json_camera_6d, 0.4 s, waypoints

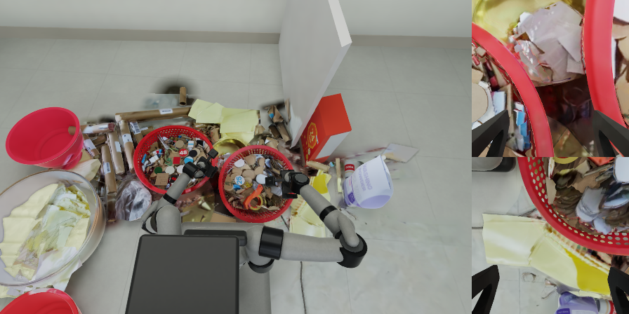R 238 151 1170, -2 47 88, 0 -88 47, 89. L -133 55 1381, 35 1 94, 77 57 -30, 66. Camera 1504, 2 -48 -88
{"right": {"position": [0.238, 0.151, 1.170], "rotation": [-1.000, -0.005, -0.019, -0.005, -0.883, 0.470], "gripper": 0.089}, "left": {"position": [-0.133, 0.055, 1.381], "rotation": [0.534, -0.824, -0.192, 0.769, 0.567, -0.296], "gripper": 0.066}}

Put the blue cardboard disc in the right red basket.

{"right": {"position": [0.238, 0.151, 1.170], "rotation": [-1.000, -0.004, -0.018, -0.005, -0.883, 0.470], "gripper": 0.089}, "left": {"position": [-0.276, 0.016, 1.442], "rotation": [0.464, -0.869, -0.172, 0.828, 0.495, -0.264], "gripper": 0.066}}
